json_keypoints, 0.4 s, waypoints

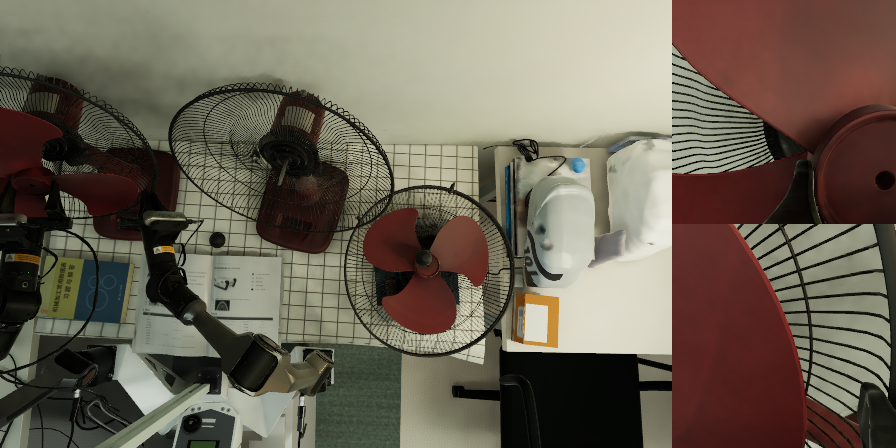R 405 78 296, 92 33 -18, 10 -68 -73, 8. L 385 231 443, 98 10 -18, 5 -97 -24, 64. Camera 210 -347 1213, 15 0 -99, 2 -100 0
{"right": {"points": [294.4, 38.2, 317.6, 404.0, 87.8, 305.9, 406.8, 68.6, 285.2]}, "left": {"points": [267.5, 219.8, 464.1, 387.2, 190.8, 432.9, 382.8, 271.9, 452.6]}}

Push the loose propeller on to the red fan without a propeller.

{"right": {"points": [294.4, 38.3, 317.6, 404.4, 84.9, 302.8, 406.4, 71.4, 288.2]}, "left": {"points": [290.1, 222.8, 455.9, 409.1, 212.6, 431.4, 407.0, 254.1, 441.7]}}
